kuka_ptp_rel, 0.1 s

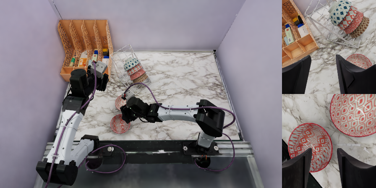R joints 68 100 62 -3 7 25, 178 121 97, 38 65 -66, 70 -67 -26, 49. L joints -7 51 55 -22 15 15, 310 231 293, 87 -37 -32, -44 -88 -18, 50. Camera -168 42 961, 49 -1 -87, -1 -100 0

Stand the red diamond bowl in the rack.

R: PTP_REL {A1 0.02, A2 0.02, A3 0.08, A4 -0.08, A5 0.06, A6 -0.06}
R: GRIP(49.9)
L: GRIP(50.4)
